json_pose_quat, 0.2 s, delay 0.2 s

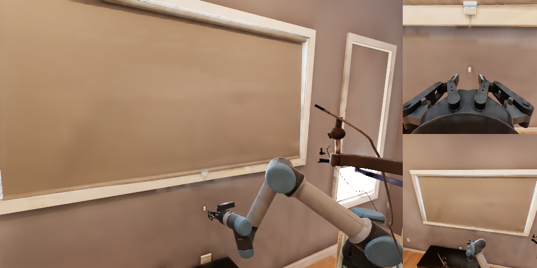R 697 154 87, 87 -45 -21, -45 -89 1, 52. Camera 71 1122 698, 59 -79 -13, -80 -60 1
{"arm": {"position": [0.697, 0.154, 0.087], "rotation": [0.149, 0.758, -0.180, 0.609], "gripper": 0.052}}

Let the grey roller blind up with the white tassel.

{"arm": {"position": [0.770, 0.113, 0.055], "rotation": [0.148, 0.756, -0.186, 0.610], "gripper": 0.037}}
